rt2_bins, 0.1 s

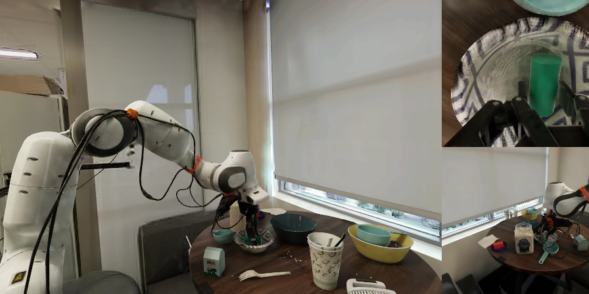R 626 89 22, 17 2 -99, 65 75 12, 40. Camera 167 -568 416, 45 89 -5, 89 -45 -4

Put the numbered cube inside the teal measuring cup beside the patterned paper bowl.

0 128 128 128 128 128 128 140
